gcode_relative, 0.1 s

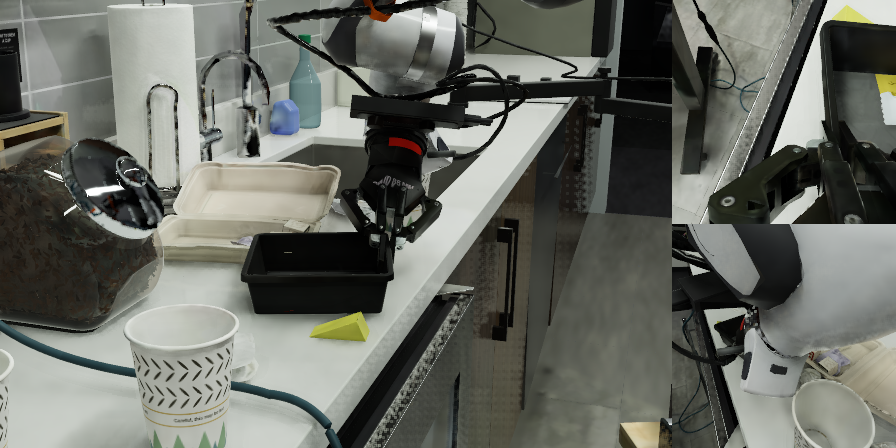R 435 359 41, -71 12 -69, 6 99 11, 8. Camera -614 445 385, 96 -2 -28, -2 -100 0

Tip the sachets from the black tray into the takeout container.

G91 G1 X0.4 Y-0.2 Z0.0 A0.0 B0.0 C0.0 S0.0
